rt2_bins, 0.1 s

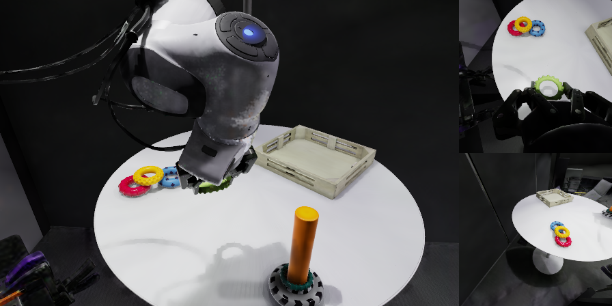R 499 -106 189, 22 46 -86, 93 -38 3, 66. Camera 187 -481 528, 61 63 -48, 72 -69 -1

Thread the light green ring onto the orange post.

0 131 118 133 124 130 129 182
